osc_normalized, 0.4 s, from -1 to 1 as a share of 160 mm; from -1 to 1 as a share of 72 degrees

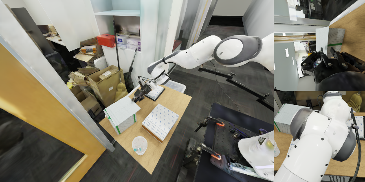R 711 45 166, 26 91 -34, -10 -32 -94, 40. Camera 389 406 753, 44 -56 -70, -81 -58 -5

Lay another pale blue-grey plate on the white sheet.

[0.000, 0.000, 0.000, 0.000, 0.000, 0.000, 0.09]
